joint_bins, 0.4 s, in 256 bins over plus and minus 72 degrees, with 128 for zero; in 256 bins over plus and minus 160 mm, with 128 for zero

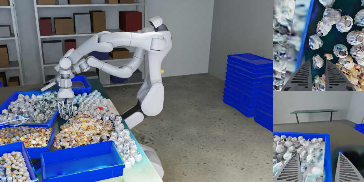R joints -68 1 0 -101 1 -54 0, 514 -217 118, 89 2 -46, 1 -100 -3, 119. L joints -15 2 132 -59 -56 52 -50, 342 122 35, 6 18 -98, -98 -16 -9, 44. Base. Camera 167 1863 816, -15 -93 -34, -99 16 0

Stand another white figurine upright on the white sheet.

128 128 128 128 128 128 128 253 130 128 128 130 129 126 129 83 128 128 128
